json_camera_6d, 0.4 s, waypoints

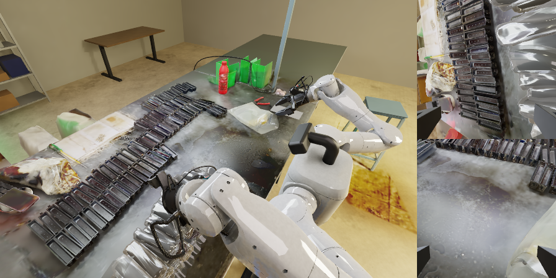R 379 -160 1093, -78 32 53, 24 -63 73, 89. L -129 166 558, -56 22 80, 53 84 13, 90. Camera 819, 0 -76 -65
{"right": {"position": [0.379, -0.160, 1.093], "rotation": [-0.574, -0.704, -0.418, 0.242, -0.634, 0.735], "gripper": 0.089}, "left": {"position": [-0.129, 0.166, 0.558], "rotation": [0.645, -0.492, 0.585, 0.525, 0.841, 0.128], "gripper": 0.090}}

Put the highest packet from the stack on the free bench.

{"right": {"position": [0.379, -0.160, 1.093], "rotation": [-0.574, -0.704, -0.418, 0.242, -0.634, 0.735], "gripper": 0.089}, "left": {"position": [-0.102, 0.132, 0.625], "rotation": [0.902, 0.113, 0.417, 0.064, 0.920, -0.388], "gripper": 0.090}}
